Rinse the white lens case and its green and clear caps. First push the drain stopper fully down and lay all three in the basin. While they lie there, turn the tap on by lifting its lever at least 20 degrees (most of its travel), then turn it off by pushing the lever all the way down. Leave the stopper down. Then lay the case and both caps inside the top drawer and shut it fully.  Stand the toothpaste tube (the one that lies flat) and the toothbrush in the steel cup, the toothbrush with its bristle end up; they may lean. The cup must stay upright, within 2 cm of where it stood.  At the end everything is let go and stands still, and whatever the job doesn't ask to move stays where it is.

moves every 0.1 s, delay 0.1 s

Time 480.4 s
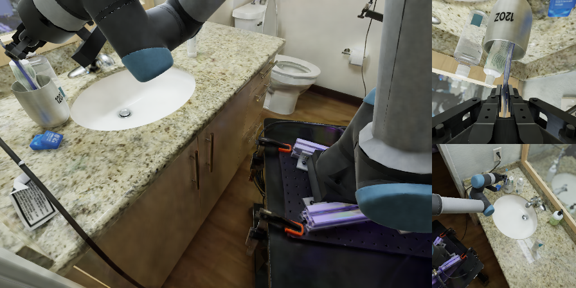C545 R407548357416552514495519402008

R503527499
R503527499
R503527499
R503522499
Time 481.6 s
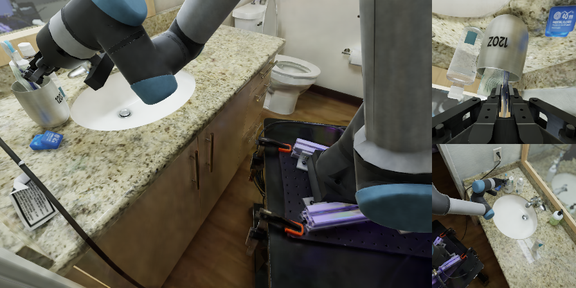C545 R408559357416552514495519402008

R502503499499500500518
R501502499500500500518
R501501500500500500518
R500500500500500500509
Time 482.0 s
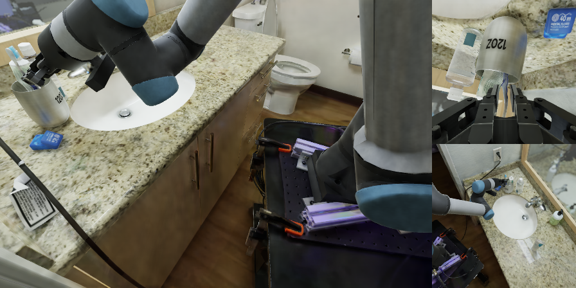C545 R408560357416552514495518402021

hold
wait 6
R505496500
R510493499
R515490498
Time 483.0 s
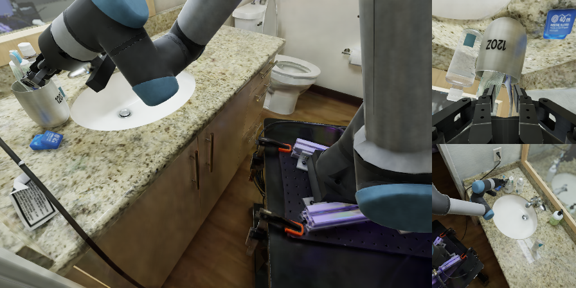C545 R408560357416552514495518402026

R518488497
R520487497
R521486497
R518488497
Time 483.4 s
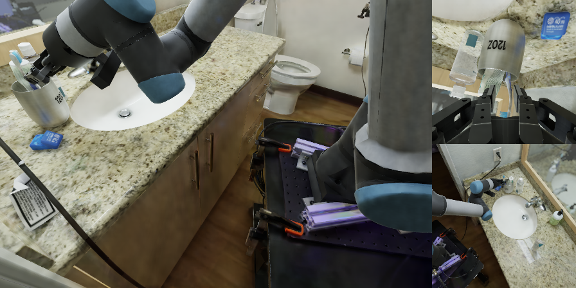C545 R412558356416552514495518402026

R518487497
R518487497
R517487497
R517485497500500500511
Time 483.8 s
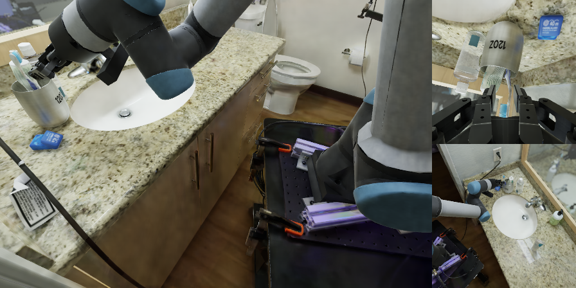C545 R416555356416552514495518402026

R516483497500500500511
R515483498500500500511
R514481498500500500533
R512480498500500500523
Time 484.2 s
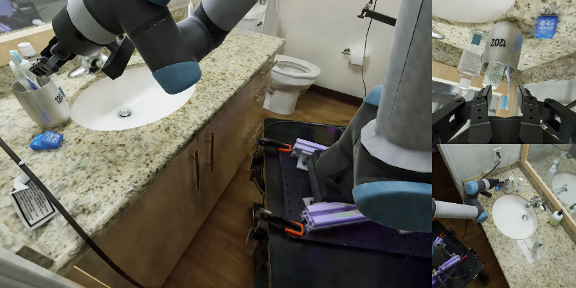C545 R420551355416552514495518402036

R511480498501500500523
R510478498501500500540
R509477499501500500534
R509476499500500500526
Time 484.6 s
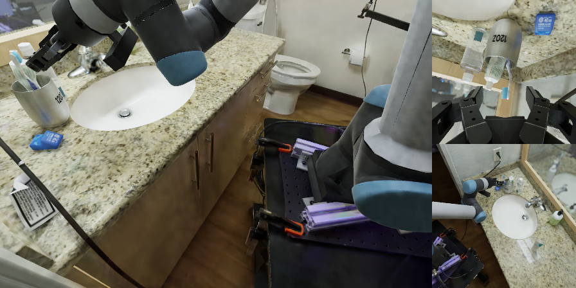C545 R422547354416552514495518402059

R507481500500500500525
R505486500500500500512
R504491500
R502494500
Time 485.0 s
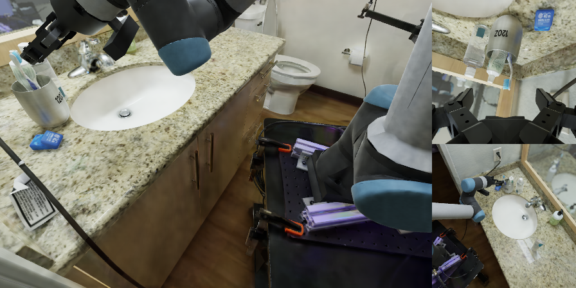C545 R424543354416552514495518402085

R502496500
R501497500
R501498500
hold
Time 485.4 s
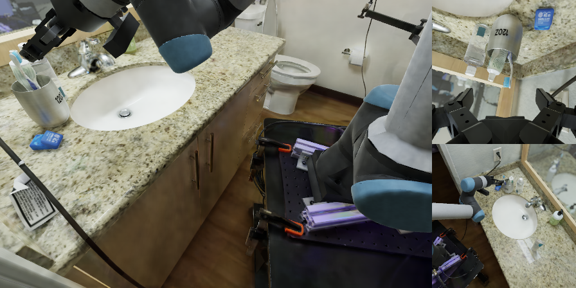C545 R424541354416552514495518402085

hold
hold
hold
hold
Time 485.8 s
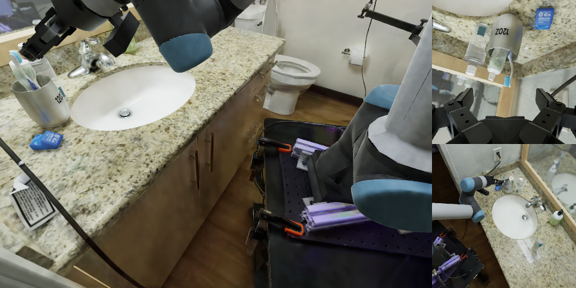C545 R424541354416552514495518402085

hold
hold
hold
hold
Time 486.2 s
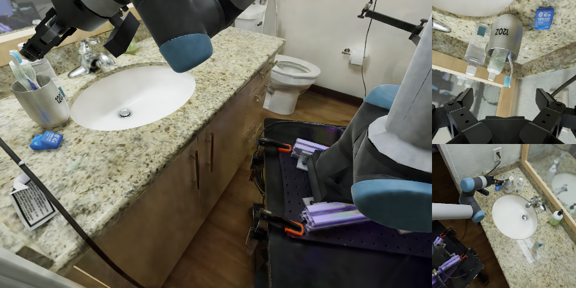C545 R424541354416552514495518402085

hold
hold
hold
hold
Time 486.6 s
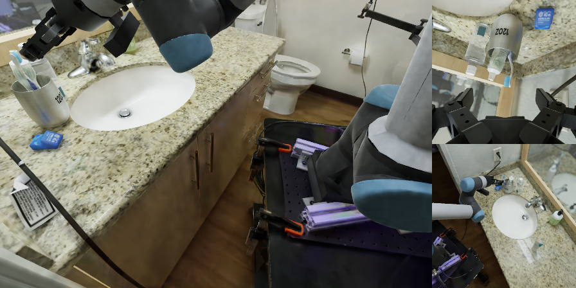C545 R424541354416552514495518402085

hold
hold
hold
hold
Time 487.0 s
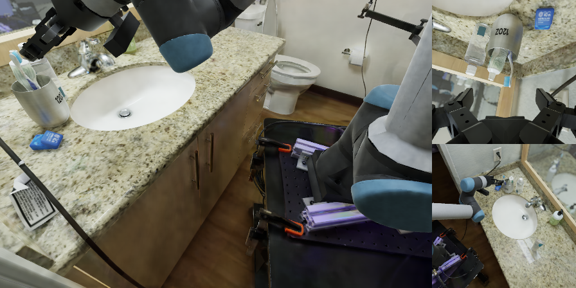C545 R424541354416552514495518402085

done
